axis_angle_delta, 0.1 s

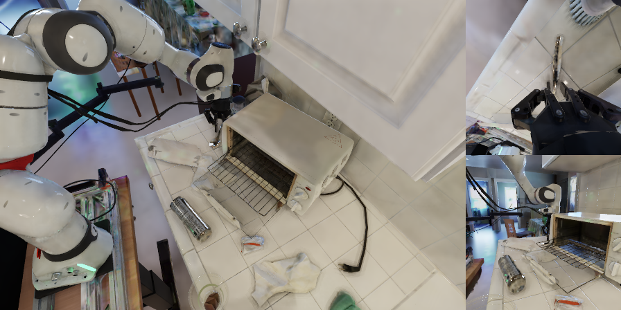R 539 301 18, -10 -12 -99, 81 -59 -1, 32. Camera 327 -380 755, 23 57 -79, 93 -37 0

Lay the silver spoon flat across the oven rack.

position: -0.1 -0.1 -0.2; rotation: 0.23 -0.97 0.05 0.6; gripper: 3.1
